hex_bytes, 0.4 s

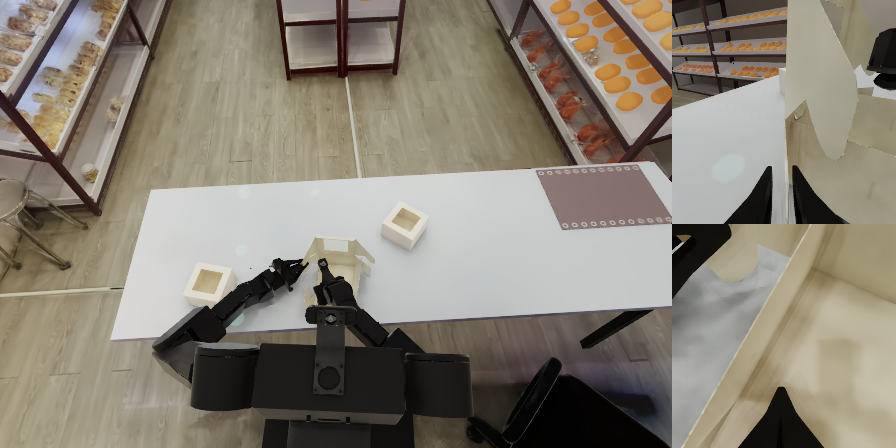R -58 1224 568, -29 84 46, 91 9 41, 0. L -126 1176 644, 82 0 57, 57 1 -82, 14. Camera 1240, -1 83 56, 100 2 0

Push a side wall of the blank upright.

800800800800800800FFF8027E77FB80E7FD815DC0
